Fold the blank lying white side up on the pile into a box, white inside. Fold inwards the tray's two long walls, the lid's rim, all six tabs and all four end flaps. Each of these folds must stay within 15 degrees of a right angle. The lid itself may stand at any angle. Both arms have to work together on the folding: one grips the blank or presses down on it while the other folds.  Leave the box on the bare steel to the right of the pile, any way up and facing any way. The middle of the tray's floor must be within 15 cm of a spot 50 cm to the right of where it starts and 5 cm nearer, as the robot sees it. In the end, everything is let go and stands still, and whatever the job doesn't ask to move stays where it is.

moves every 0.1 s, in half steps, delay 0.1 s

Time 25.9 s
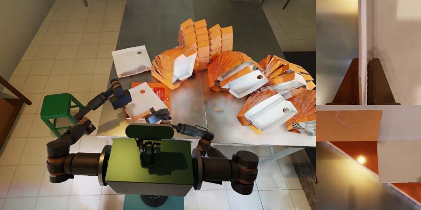C560 R486779389468582547585504553071e572762339 L434788406506599490584500555001e377747366

R522506503
R524512506
R526512506
R526512506
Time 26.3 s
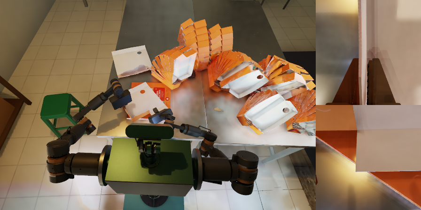C560 R491781390468582547585503552071e577764339 L434788406506599490584500555001e377747366

R526512506
R526512506
R524510506
R516506505
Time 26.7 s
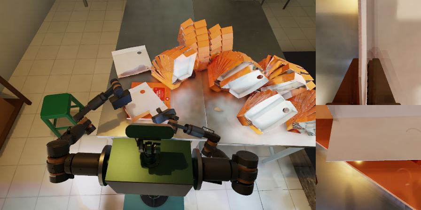C560 R497783391468582547585503552071e582766337 L434788406506599490584500555001e377747366

R514510505
R519516509
R523518509
R523516509
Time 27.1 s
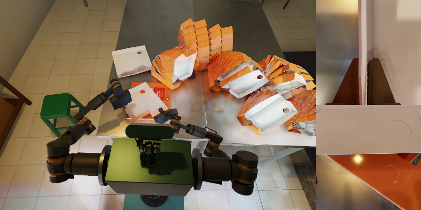C560 R500786393468582547585503552071e586767336 L434788406506599490584500555001e377747366

R523516509
R523518509
R514512505
R499504512
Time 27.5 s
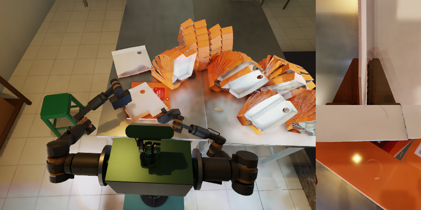C560 R505789394468582547585503552071e590767335 L434788406506599490584500555001e377747366

R487502521
R488502523
R491490515
R495478510
